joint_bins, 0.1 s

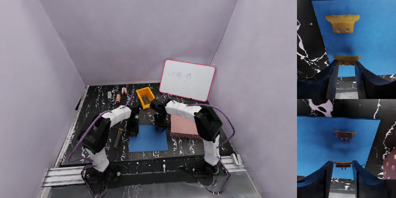R joints 42 116 86 -58 -3 40, 254 -40 39, 0 6 -100, 4 -100 -6, 33. L joints -30 103 66 -54 2 -29, 230 143 32, -2 -4 -100, -1 -100 4, 25. Camera -124 68 826, 64 -4 -76, -5 -100 1

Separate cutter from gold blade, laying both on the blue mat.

128 129 127 130 128 128 0 128 129 127 130 128 128 1
